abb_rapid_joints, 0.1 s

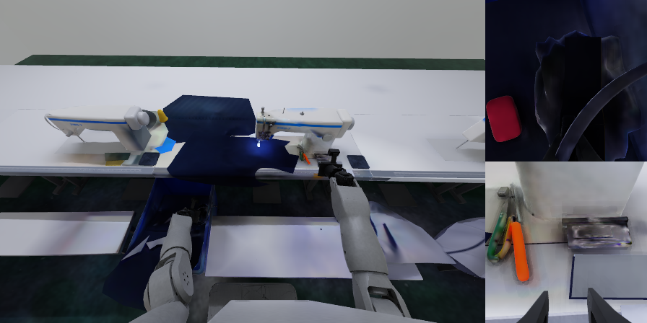R joints -5 -10 -6 83 -7 -33 4, 682 -360 62, 83 -5 -55, -6 -100 0, 27. L joints 17 2 29 -30 -43 11 27, 541 352 -280, 44 -12 -89, -27 -96 0, 9. Torso joints -295. Base. Camera 158 60 780, 60 0 -80, 0 -100 0
T_ROB_R: MoveAbsJ [-5.0,-10.4,-5.8,83.1,-7.2,-32.8,4.4], vmax, fine, tool0;
T_ROB_R: g_MoveTo 27.0;
T_ROB_L: MoveAbsJ [17.0,2.3,29.1,-30.3,-43.0,11.0,27.3], vmax, fine, tool0;
T_ROB_L: g_MoveTo 8.8;
Set_torso [-295.4];
Set_base [0.0,0.0,0.0];

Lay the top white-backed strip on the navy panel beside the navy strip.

T_ROB_R: MoveAbsJ [-5.0,-10.4,-5.8,83.1,-7.4,-33.5,4.3], vmax, fine, tool0;
T_ROB_R: g_MoveTo 27.1;
T_ROB_L: MoveAbsJ [17.2,2.5,29.1,-29.6,-42.8,10.1,26.8], vmax, fine, tool0;
T_ROB_L: g_MoveTo 3.3;
